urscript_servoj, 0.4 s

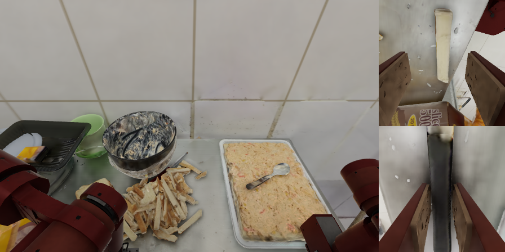R joints 30 61 -24 -115 87 69 -4, 374 -298 21, 0 0 -100, 100 1 0, 16. L joints -34 90 10 -113 -106 87 -34, 357 165 69, -8 21 -97, -97 -25 2, 41. Base. Camera 272 -2 569, 75 0 -66, 0 -100 0
servoj([0.5307, 1.0724, -0.4165, -2.0146, 1.5239, 1.1982, -0.0781]) # right
rq_move(201) # right
servoj([-0.6006, 1.5730, 0.1658, -1.9645, -1.8439, 1.5166, -0.5998]) # left
rq_move(113) # left
set_base([0.000, 0.000, 0.0000])

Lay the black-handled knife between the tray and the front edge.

servoj([0.5449, 1.0992, -0.4638, -1.9983, 1.5347, 1.1526, -0.0795]) # right
rq_move(138) # right
servoj([-0.6001, 1.5739, 0.1662, -1.9645, -1.8438, 1.5162, -0.6008]) # left
rq_move(111) # left
set_base([0.000, 0.000, 0.0002])
